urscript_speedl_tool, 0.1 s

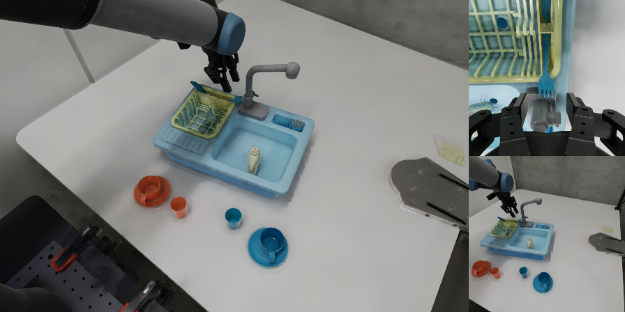R -12 566 672, 33 93 -17, 44 1 90, 42. Camera 742, 0 81 59, 100 0 0

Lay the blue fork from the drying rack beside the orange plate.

speedl(in_tool([0.000, -0.005, 0.108, 0.00, 0.00, 0.00]), a=5)
rq_move(130)
